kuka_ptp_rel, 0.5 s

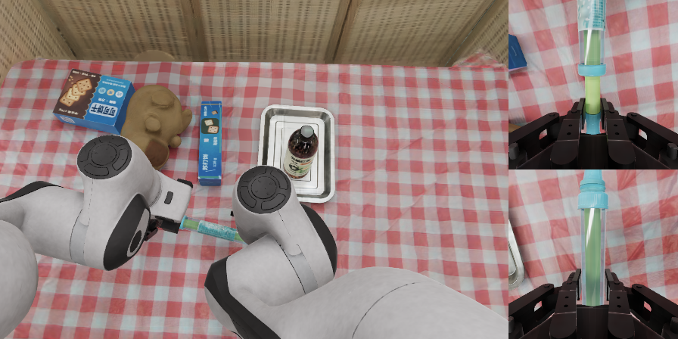R joints 11 8 20 -146 -8 152 89, 391 -20 83, -1 -2 -100, -99 14 1, 25. L joints -5 4 -2 -153 0 157 46, 421 197 80, 1 0 -100, -99 14 -1, 17. Camera 239 -14 866, 37 3 -93, 11 -99 1

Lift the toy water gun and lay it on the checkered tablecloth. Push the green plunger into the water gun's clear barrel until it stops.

R: PTP_REL {A1 2.03, A2 5.09, A3 -3.07, A4 0.58, A5 -4.06, A6 4.36, A7 2.81}
R: GRIP(0.4)
L: PTP_REL {A1 0.09, A2 5.69, A3 0.24, A4 0.73, A5 0.40, A6 4.95, A7 -0.03}
L: GRIP(0.2)
